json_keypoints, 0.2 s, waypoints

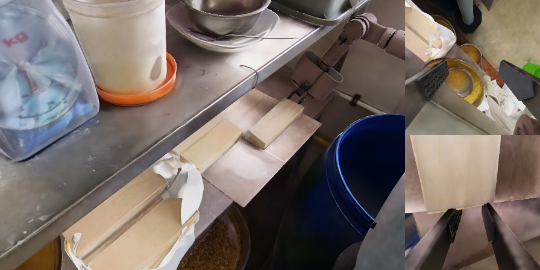R 457 -567 33, 31 13 -94, 95 0 31, 31. L 302 436 431, -4 -6 -100, -70 71 -1, 82. Camera 126 277 775, 46 -49 -74, -73 -68 0
{"right": {"points": [420.7, -583.0, 146.0, 433.1, -567.1, 25.0, 481.5, -567.1, 40.6]}, "left": {"points": [307.3, 444.0, 550.5, 266.2, 472.4, 430.1, 337.8, 400.0, 431.6]}}

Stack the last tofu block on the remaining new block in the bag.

{"right": {"points": [419.9, -563.2, 146.5, 429.1, -543.1, 26.0, 476.3, -543.2, 39.6]}}
